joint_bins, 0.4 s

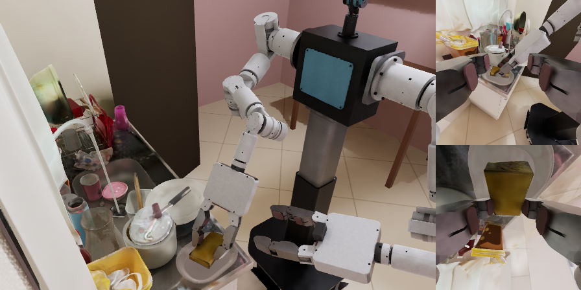R joints 163 -115 1 49 43 -67 60, 681 126 61, 54 20 -82, -34 94 0, 68. L joints -101 -67 75 -108 -91 86 44, 569 271 238, 39 -88 -28, -89 -44 13, 101. Torso joints 333. Base. Camera 1033 711 945, -46 -68 -56, -83 56 0

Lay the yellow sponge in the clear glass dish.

129 128 105 119 144 147 133 226 128 128 128 128 128 128 128 253 128 128 128 128
